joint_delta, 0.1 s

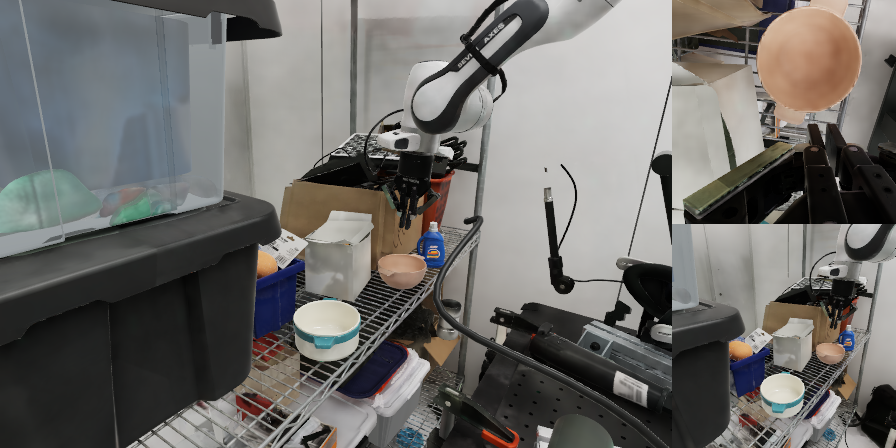R joints -50 34 32 -108 -21 141 -109, 618 -212 172, 10 3 -99, -97 -20 -11, 9. Camera 185 579 453, 60 -74 -30, -78 -63 0

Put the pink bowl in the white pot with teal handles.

R530508435458486573633534
